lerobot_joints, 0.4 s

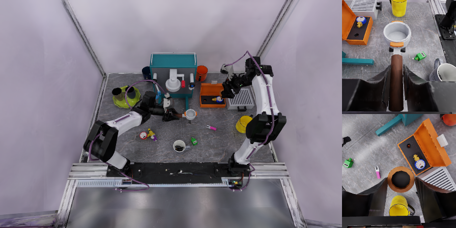R joints -7 103 108 -76 -37 -58, 380 -265 233, 32 58 -75, 86 -51 -3, 58. L joints -29 88 49 10 57 24, 269 2 162, 1 -97 -25, -100 -1 1, 22. Camera -171 29 951, 50 1 -87, 0 -100 -1
{"right_j1.pos": -7.1, "right_j2.pos": 102.5, "right_j3.pos": 107.6, "right_j4.pos": -76.2, "right_j5.pos": -37.0, "right_j6.pos": -58.1, "right_grip.pos": 70, "left_j1.pos": -28.6, "left_j2.pos": 88.3, "left_j3.pos": 49.2, "left_j4.pos": 10.4, "left_j5.pos": 57.4, "left_j6.pos": 24.4, "left_grip.pos": 26}

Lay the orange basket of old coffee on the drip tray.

{"right_j1.pos": -13.5, "right_j2.pos": 106.4, "right_j3.pos": 105.8, "right_j4.pos": -68.0, "right_j5.pos": -34.3, "right_j6.pos": -55.7, "right_grip.pos": 21, "left_j1.pos": -28.6, "left_j2.pos": 88.3, "left_j3.pos": 49.4, "left_j4.pos": 10.2, "left_j5.pos": 57.4, "left_j6.pos": 24.4, "left_grip.pos": 0}
